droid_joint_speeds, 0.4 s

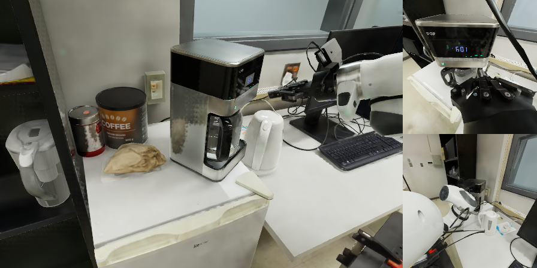R joints 71 -64 -97 -140 -138 174 -117, 555 -54 386, 85 30 -44, 34 -94 2, 0. Camera 159 506 659, 66 -53 -54, -59 -81 7

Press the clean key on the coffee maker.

[0.02, -0.01, 0.00, 0.01, 0.00, -0.01, 0.00, 1.00]
